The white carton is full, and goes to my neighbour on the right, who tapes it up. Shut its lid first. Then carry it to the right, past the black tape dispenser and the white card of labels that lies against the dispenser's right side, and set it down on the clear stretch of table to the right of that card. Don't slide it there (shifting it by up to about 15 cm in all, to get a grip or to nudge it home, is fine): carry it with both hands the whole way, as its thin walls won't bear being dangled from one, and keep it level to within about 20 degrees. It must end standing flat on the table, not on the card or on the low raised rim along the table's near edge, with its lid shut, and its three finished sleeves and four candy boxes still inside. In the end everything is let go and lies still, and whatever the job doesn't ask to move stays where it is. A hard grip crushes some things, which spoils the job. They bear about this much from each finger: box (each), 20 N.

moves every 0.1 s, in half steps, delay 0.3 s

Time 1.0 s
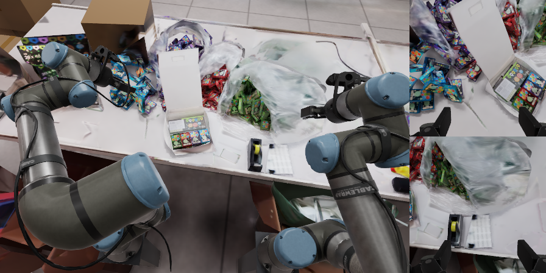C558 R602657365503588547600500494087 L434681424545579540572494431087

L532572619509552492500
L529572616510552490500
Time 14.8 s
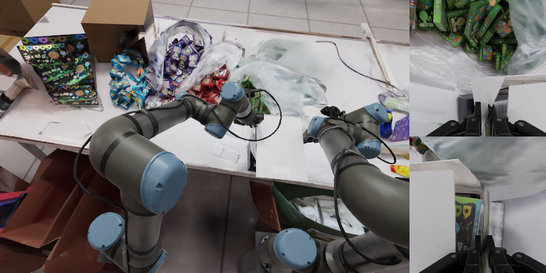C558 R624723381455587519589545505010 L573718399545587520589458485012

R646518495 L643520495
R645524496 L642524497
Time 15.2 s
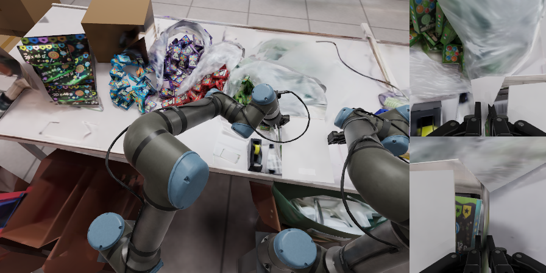C558 R654725380455587519589545505010 L602720398545587520589458485012

R641550498 L638554499
R638554499 L635556499
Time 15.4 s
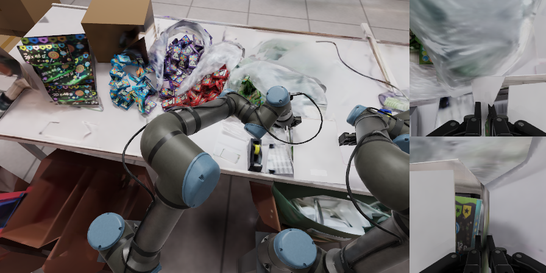C558 R664727380455587519589545505010 L612722398545587520589458485012

R628556498 L624558500
R618558498 L615558499
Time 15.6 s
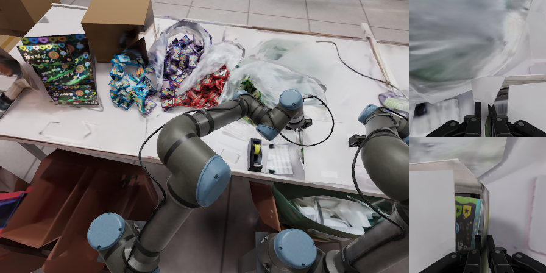C558 R677731380455587519589545505010 L625726397545587520589458485012

R597556499 L594558500
R580554499 L578558500
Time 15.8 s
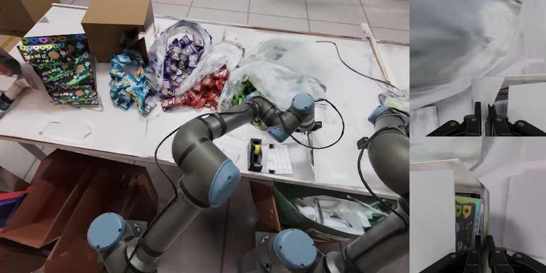C558 R689736380455587519589545505010 L637731397545587520589458485012

R551548499 L548550500
R536544500 L533544500
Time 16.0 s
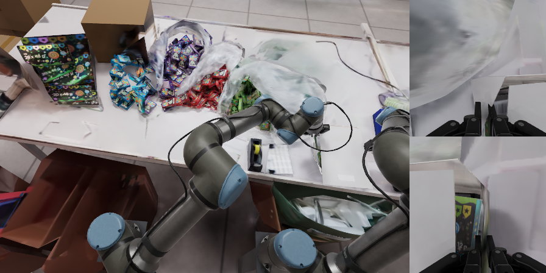C558 R698741380455587519589545505010 L646736397545587520589458485012

R516532499 L513534500
R510524500 L507526501
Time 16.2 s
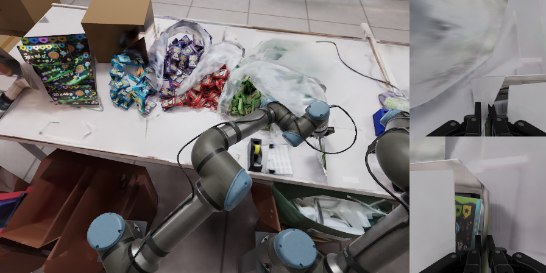C558 R704747380455587519589545505010 L652742397545587520589458485011

R503512500 L502514501
R503512500 L499512502
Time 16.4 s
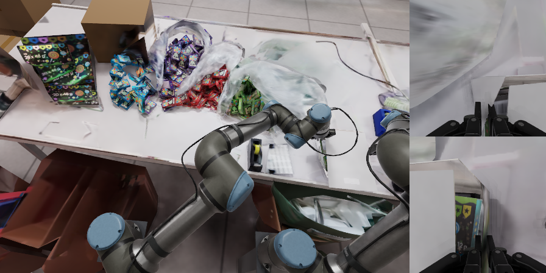C558 R705749380455587519589545505010 L654744397544587520589458485011

R501506498 L499508502
R501504498 L497508500
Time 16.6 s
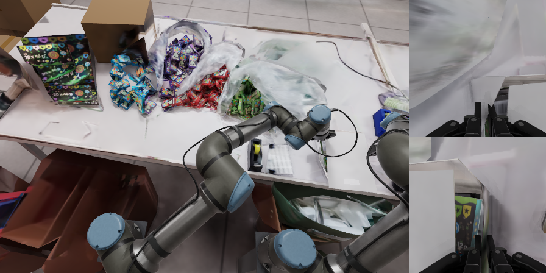C558 R706751380455587519589545505010 L654745397545587520589458485012

L497504500
L497504500
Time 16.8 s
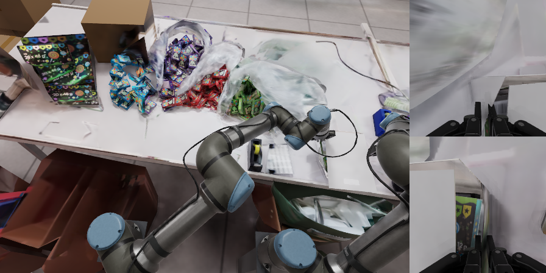C558 R706751380455587519589545505010 L654746397545587520589458485012

L497504500
L497504500
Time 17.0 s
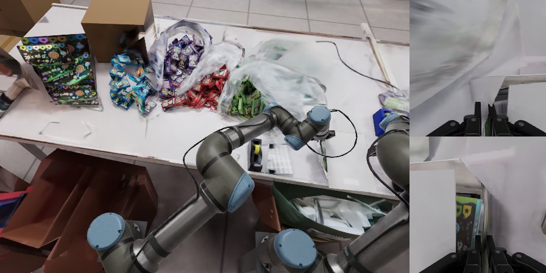C558 R706751380455587519589545505010 L654746397545587520589458485012

L497504500
L497504500
R500502500501500498514 L497504500499500502514
R500502500501500498509 L497504500499500502508
R501500498501500498509 L497504500500500500508
hold
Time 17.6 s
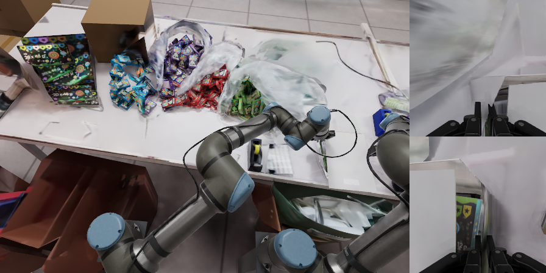C558 R706751380455587519589545505010 L654746397545587520589458485012

hold
L502492501
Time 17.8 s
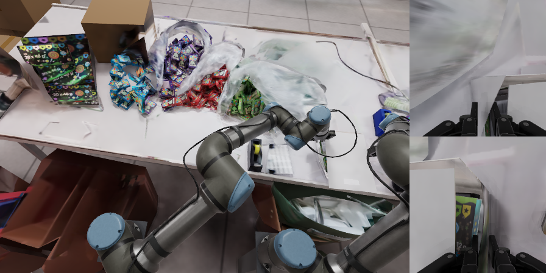C558 R706752380456587519590544505021 L654746397544587520590458485020

L502494501
L502496501
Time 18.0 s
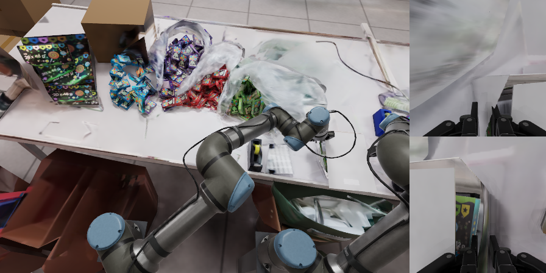C558 R706751379456587520590544505019 L654747397544587520589458485020

hold
hold
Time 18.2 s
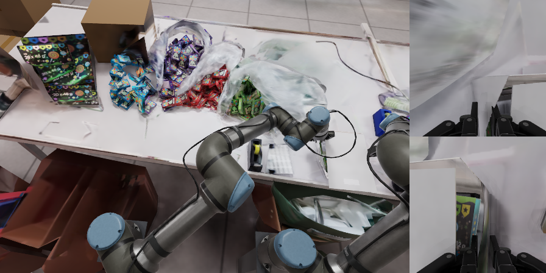C558 R706751379456587520590544505019 L654746397545587520589458485020

hold
hold
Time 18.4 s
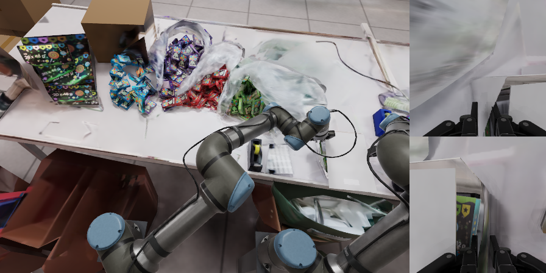C558 R706751379456588520590544505019 L654746397545587520589458485020

R503496500 L497494498
R506490499 L494488498
R512474497 L488474496
R518462494 L485464493
R523444490 L480446490
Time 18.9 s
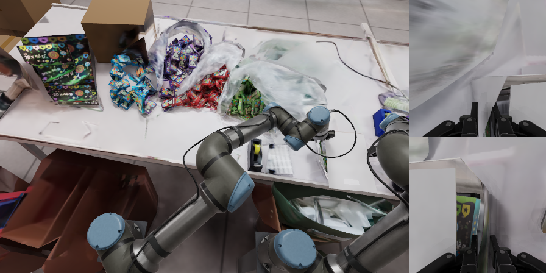C558 R706751379456587520590544505019 L653746397545587520589458485020

R523434490 L479432488
R522418492500500500540 L479418491500502500540
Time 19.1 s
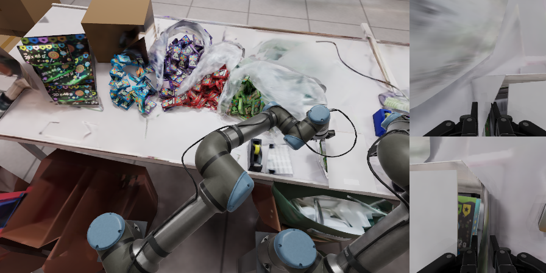C558 R708747379456587520590544505019 L652742396545587520589458485020

R519412492500500500540 L481414492499502502540
R518414494500500500540 L485418493499500502540
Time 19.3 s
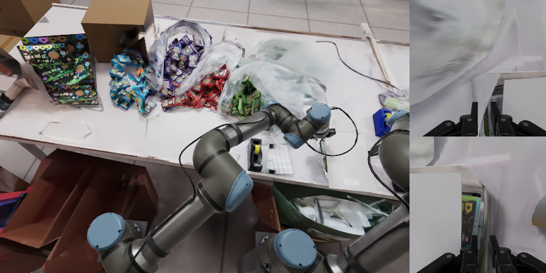C558 R709742378456587520590544505019 L650737396545587520589458485020

R515424494500500500540 L486424492500500500540
R511446496500500500540 L491444495500500500540
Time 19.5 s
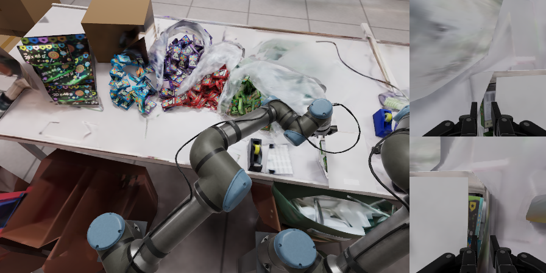C558 R711735377456587519589544505032 L648729395545587520589458484034

R508462496500500500532 L492462497500500500529
R504482498502500501520 L498486499500500500516
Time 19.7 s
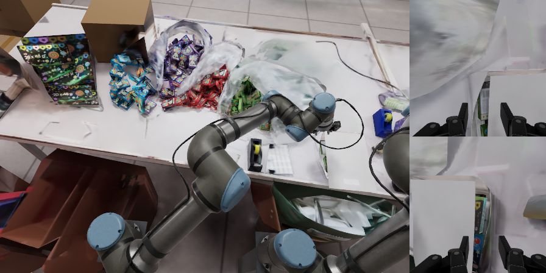C558 R712727377456587519589544505055 L647722395544587520589458485058

R503492500502500501508 L498496499
hold
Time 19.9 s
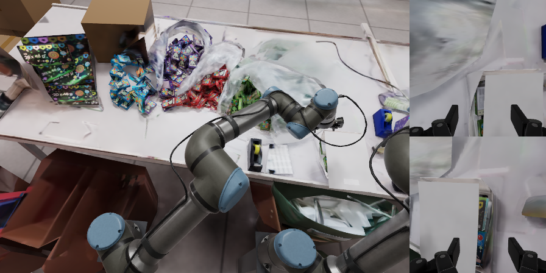C558 R713723376455587519589545505083 L646718394544587520589458485085

hold
hold
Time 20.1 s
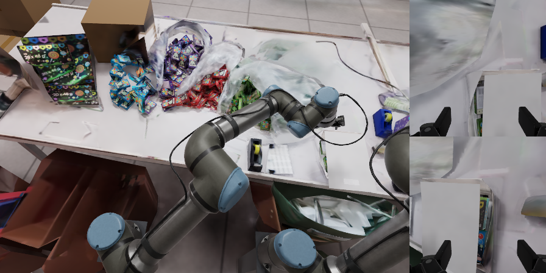C558 R713723376455587520589545505087 L646718394545587520589458485087

hold
hold
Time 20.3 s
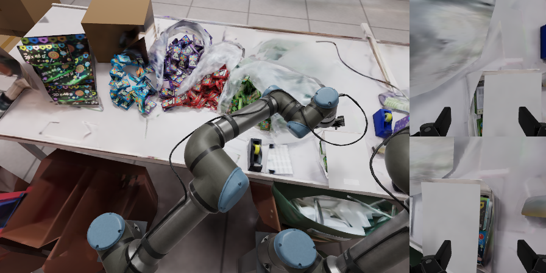C558 R713723376455587520589545505087 L646718394545587520589458485087

hold
hold
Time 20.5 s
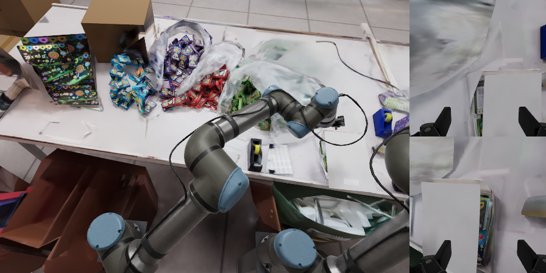C558 R713723376455587520589545505087 L646718394545587520589458485087

hold
hold
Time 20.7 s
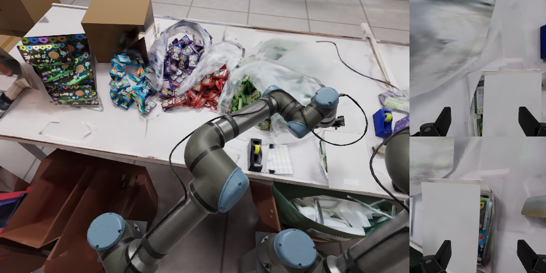C558 R713723376455587520589545505087 L646718394545587520589458485087

hold
hold
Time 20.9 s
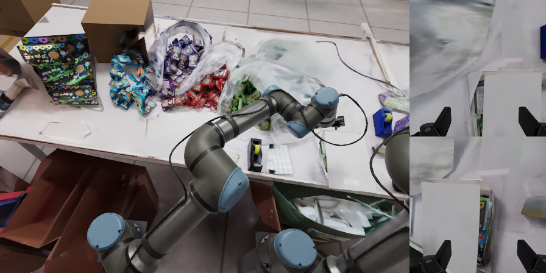C558 R713723376455587520589545505087 L646718394545587520589458485087

hold
hold
